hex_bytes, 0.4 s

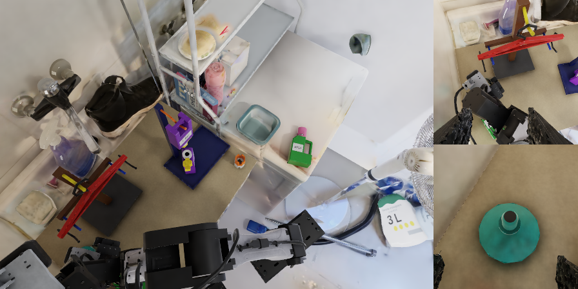R -357 867 4, -70 71 11, 17 2 98, 85. L -234 473 -12, -44 73 53, 76 -2 65, 44. Camera 987, 0 92 39, 100 0 0

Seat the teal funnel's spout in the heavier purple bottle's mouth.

7F88008058008008001928007F98048047FF7FA8AD
